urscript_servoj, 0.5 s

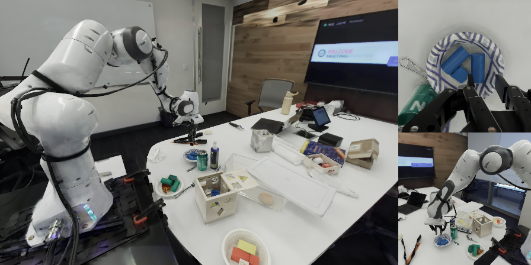R joints 41 49 -13 -102 17 148 60, 568 305 114, 0 0 -100, 68 73 0, 34. Camera 126 -511 649, 46 77 -44, 86 -52 0
servoj([0.7138, 0.8514, -0.2233, -1.7775, 0.3020, 2.5886, 1.0402])
rq_move(155)

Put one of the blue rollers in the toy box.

servoj([0.6813, 0.9433, -0.1967, -1.6997, 0.3031, 2.6127, 0.9875])
rq_move(142)
